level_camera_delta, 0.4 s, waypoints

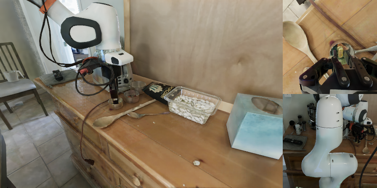R -114 306 503, 0 100 -1, -16 1 99, 25. Camera 339, -1 48 88, 100 1 0

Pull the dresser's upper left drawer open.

R486465504499499500499
